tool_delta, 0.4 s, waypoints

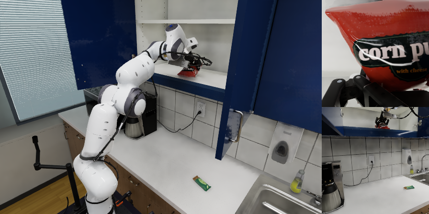R 209 271 1211, 45 72 52, -75 0 66, 82. Camera 960, 0 41 91, 100 0 0

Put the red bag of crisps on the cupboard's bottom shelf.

R494499502503499503501
